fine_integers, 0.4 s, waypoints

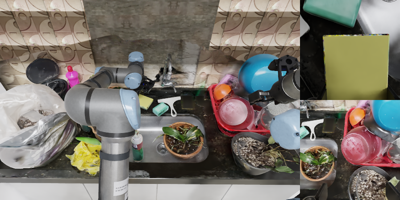R 364 -359 413, 47 2 -88, 3 -100 -1, 88. L 714 120 60, 0 0 -100, -88 47 0, 81. Camera -155 46 957, 70 0 -72, 1 -100 0
36396,-35854,41330,-30329,-372,-7535,8759,71416,11964,6001,-16183,26894,7,8126

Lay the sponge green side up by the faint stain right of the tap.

36397,-35858,41332,-30330,-371,-7537,8760,60036,16425,16655,-16619,29372,-3415,4143
